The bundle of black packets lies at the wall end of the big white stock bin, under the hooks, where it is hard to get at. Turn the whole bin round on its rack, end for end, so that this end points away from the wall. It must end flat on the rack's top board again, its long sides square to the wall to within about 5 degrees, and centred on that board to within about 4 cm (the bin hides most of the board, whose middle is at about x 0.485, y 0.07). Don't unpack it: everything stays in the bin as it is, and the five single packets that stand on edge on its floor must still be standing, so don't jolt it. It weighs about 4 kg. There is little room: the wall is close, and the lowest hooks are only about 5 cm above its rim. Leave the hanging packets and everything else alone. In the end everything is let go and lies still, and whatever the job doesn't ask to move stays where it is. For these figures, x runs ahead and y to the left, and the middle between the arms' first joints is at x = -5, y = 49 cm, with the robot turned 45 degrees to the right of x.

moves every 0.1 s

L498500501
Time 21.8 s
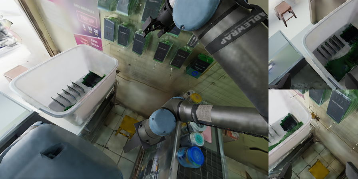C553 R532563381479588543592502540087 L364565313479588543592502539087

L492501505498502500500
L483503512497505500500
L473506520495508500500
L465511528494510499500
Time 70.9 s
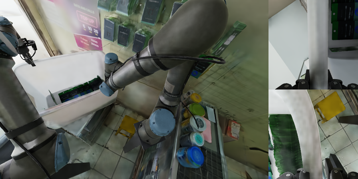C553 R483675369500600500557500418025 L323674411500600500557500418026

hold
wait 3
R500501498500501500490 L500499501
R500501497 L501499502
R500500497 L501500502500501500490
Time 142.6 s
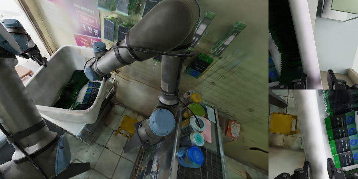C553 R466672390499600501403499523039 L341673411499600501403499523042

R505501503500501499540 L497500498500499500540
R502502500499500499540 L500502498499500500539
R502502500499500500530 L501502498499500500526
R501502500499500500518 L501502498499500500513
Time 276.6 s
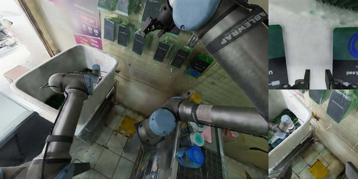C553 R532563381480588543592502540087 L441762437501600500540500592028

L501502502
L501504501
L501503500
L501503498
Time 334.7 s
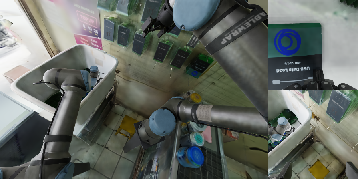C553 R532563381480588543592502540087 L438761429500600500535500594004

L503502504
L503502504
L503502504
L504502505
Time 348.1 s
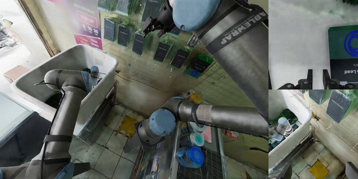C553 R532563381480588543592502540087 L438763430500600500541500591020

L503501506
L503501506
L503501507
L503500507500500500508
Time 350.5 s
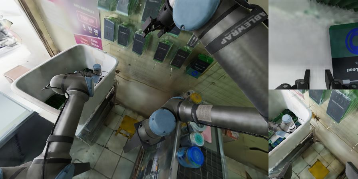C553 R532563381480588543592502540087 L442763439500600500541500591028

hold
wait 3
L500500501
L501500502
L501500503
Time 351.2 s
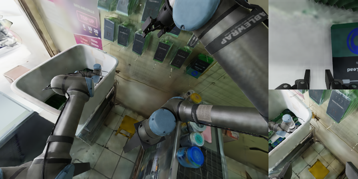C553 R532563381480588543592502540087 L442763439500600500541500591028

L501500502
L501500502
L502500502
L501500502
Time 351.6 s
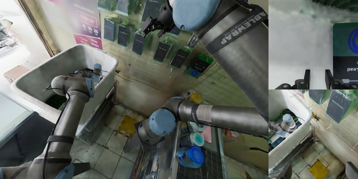C553 R532563381480588543592502540087 L443763440500600500541500591028

L501500502
L501500502
L501500502
L502501501
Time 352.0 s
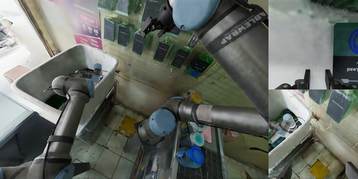C553 R532563381480588543592502540087 L443763441500600500541500591028

L502500502
L501500502
L501500501
L501500501
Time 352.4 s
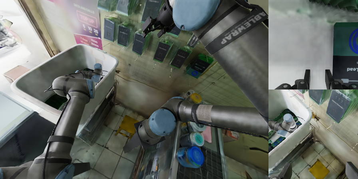C553 R532563381480588543592502540087 L443763441500600500541500591028

hold
hold
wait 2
L501500501
hold
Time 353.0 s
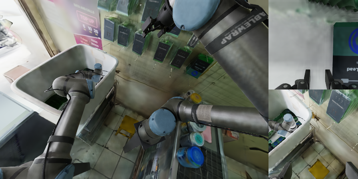C553 R532563381480588543592502540087 L444763442500600500541500591028

L501498501501501500500
L501497501502501499500
L501494501503501498500
L501492503504500498500
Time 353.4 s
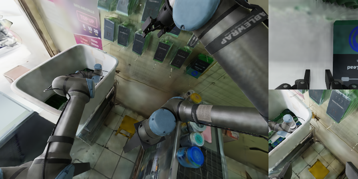C553 R532563381480588543592502540087 L444763441502600502542498591028

L499490503505499498500
L499489504505499498500
L498488504505500498500
L498489504505500498500
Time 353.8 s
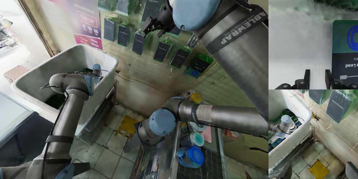C553 R532563381480588543592502540087 L445760441504600507541492591028

L499489504506500498500
L499488504506500498500
L499488505506500498500
L499488505506500497500
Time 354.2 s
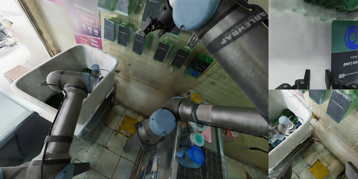C553 R532563381480588543592502540087 L445757442507599514541484590028

L499489505506499497500
L499489505506500497500
L499489506506500498500
L500489506506500498500
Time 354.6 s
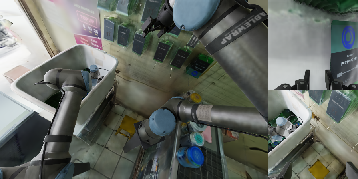C553 R532563381480588543592502540087 L446754443510597521540476588028

L500489506506499498500
L500490506506499497500
L499490507506500497500
L500490508506500497500
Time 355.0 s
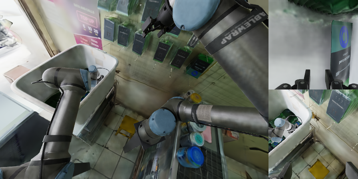C553 R532563381480588543592502540087 L446752445514595528539469587028

L500490508506500498500
L500490508506500498500
L500491508506500498500
L500491509506500497500
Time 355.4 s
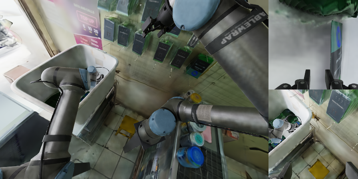C553 R532563381480588543592502540087 L447749447517592535538461584028

L501492509506499497500
L501494508506499497500
L501495507506499498500
L501497507506500498500
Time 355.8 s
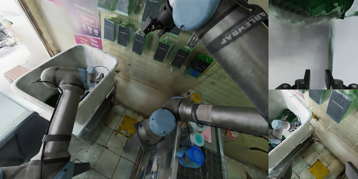C553 R532563381480588543592502540087 L448746451519588543536453581028

L501497507506500497500
L501498507506500497500
L501497508506500497500
L501498507506500498500
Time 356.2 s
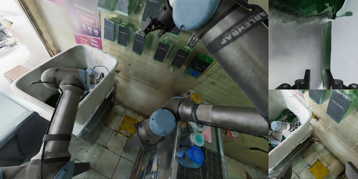C553 R532563381480588543592502540087 L450745453523584549535446576028

L500498505504500498500
L500499505503499498500
L500499505503499498500
L500499506504499498500
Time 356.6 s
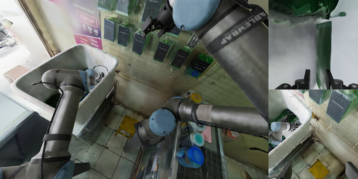C553 R532563381480588543592502540087 L451744455525581553533441574028

L500499505504500499500
L500499505503500499500
L500499505503500499500
L500500504503500498500
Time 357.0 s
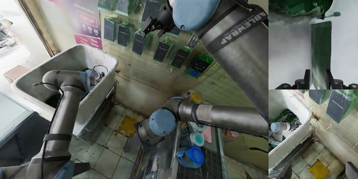C553 R532563381480588543592502540087 L451743457526578557532437571028

L499501503
L499501503502500499500
L499500503
L499500503502499499500
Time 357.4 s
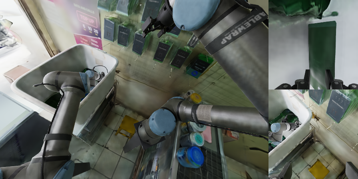C553 R532563381480588543592502540087 L452743458527576559532435569028

L499500503
L499500503
L499499503501500500500
L499499502
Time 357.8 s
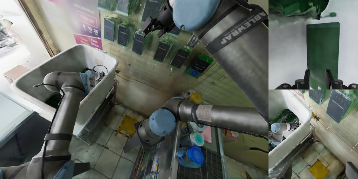C553 R532563381480588543592502540087 L452743459528575560531434569028

hold
L498498500
L498498500
L498497500
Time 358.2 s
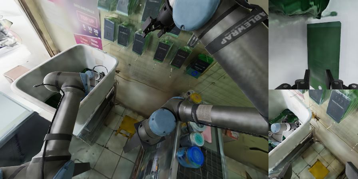C553 R532563381480588543592502540087 L452743458528575560531434569028

L498495502
L498494502
L498495502
L498495502
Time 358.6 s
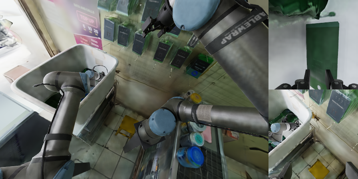C553 R532563381480588543592502540087 L452742459528575560531434568028

L498497501
L498497501
L498497502
L498497502
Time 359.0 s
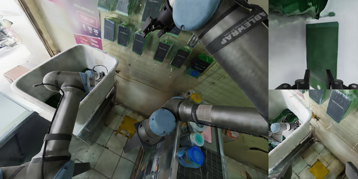C553 R532563381480588543592502540087 L452742458528575560531434568028

L498498502
L499498501
hold
hold
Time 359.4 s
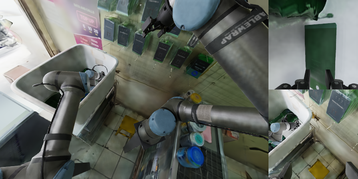C553 R532563381480588543592502540087 L452741459528575560531434568028

hold
hold
L500500502502500499500
L501499504504500498500
L502498506506500497500
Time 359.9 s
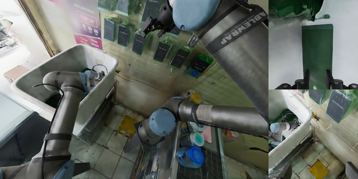C553 R532563381480588543592502540087 L452740460529572563530431566028

L503499505505500497500
L502500504503500498500
L502502503
L502503504502500499500
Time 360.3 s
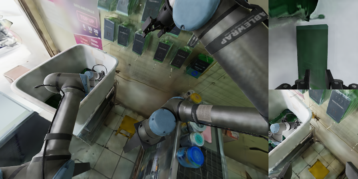C553 R532563381480588543592502540087 L452740462530569566528428563028

L503503504
L504502504502500499500
L503502502
L504504502502500499500
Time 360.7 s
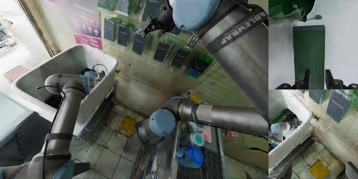C553 R532563381480588543592502540087 L453739464530567567527426561028

L503504502
L504503502502501499500
L503503501
L503504501501500499500
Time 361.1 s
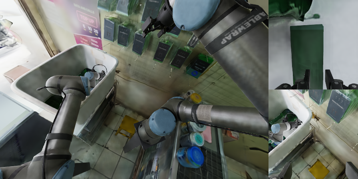C553 R532563381480588543592502540087 L453740465531566569527425560028

L502504501
L502503501501500499500
L503504500
L503505500
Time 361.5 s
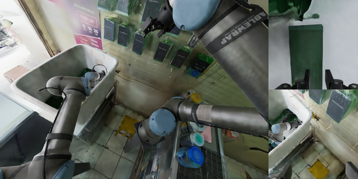C553 R532563381480588543592502540087 L454740466532565570526424559028

L502505500
L502504500
L502505499
L502505498
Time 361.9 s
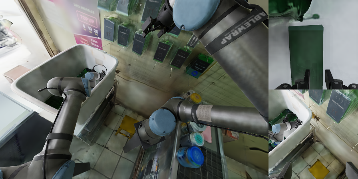C553 R532563381480588543592502540087 L454741466532564570526423559028

L502506498
L502506498
L502505498
L502504499
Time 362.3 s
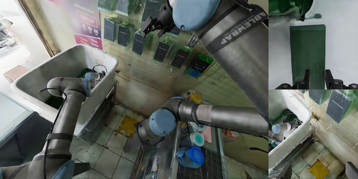C553 R532563381480588543592502540087 L454741466532564570526424559028

L502503499
L502503499
L502503498
L502503498
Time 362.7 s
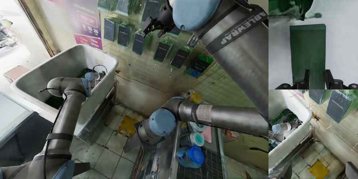C553 R532563381480588543592502540087 L454742466532564570526424559028

L501502499
hold
hold
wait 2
L499500498
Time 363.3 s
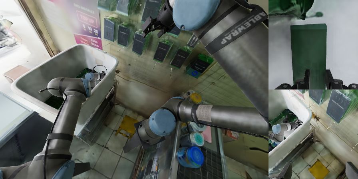C553 R532563381480588543592502540087 L454742466532565569526424559028

L499500497
L498500495
L497497497499500501500
L496497497
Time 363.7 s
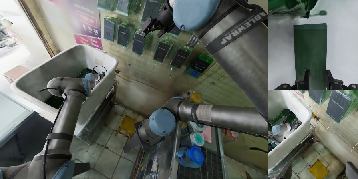C553 R532563381480588543592502540087 L454743464532565569527424560028

L496497498
L497498498499500501500
L497497498
L497497498
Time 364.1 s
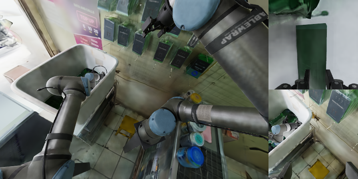C553 R532563381480588543592502540087 L454743462531567568528425561028

L497497498499499500500
L496497499
L496497499499499501500
L496498499
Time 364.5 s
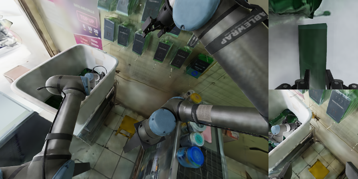C553 R532563381480588543592502540087 L453743461531568567527426562028

L496497499499500501500
L498497500
L498496500499500501500
L498496499498500501500
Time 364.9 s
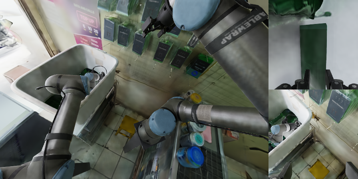C553 R532563381480588543592502540087 L453743461530569566528427563028

L497495499
L498495500
L498495501
L499495502
